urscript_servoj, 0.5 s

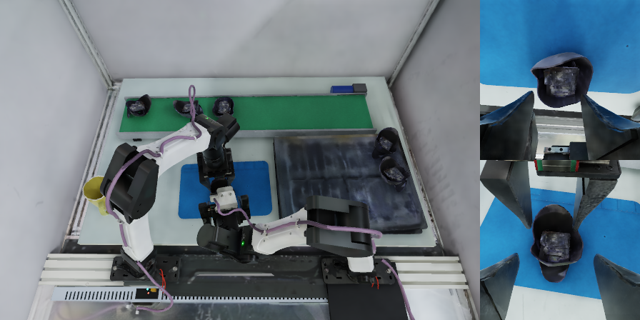R joints 84 111 55 14 68 38, 188 80 79, 95 19 -25, 20 -98 3, 84. L joints -36 107 80 -63 0 -45, 245 98 79, 1 -2 -100, 16 -99 2, 52. Camera -173 9 950, 50 2 -86, 1 -100 -2
servoj([1.4710, 1.9325, 0.9627, 0.2392, 1.1871, 0.6604]) # right
rq_move(3) # right
servoj([-0.6225, 1.8745, 1.3966, -1.0939, 0.0029, -0.7784]) # left
rq_move(98) # left

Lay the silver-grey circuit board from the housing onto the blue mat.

servoj([1.4310, 2.0013, 0.9623, 0.3168, 1.1762, 0.7085]) # right
rq_move(0) # right
rq_move(101) # left
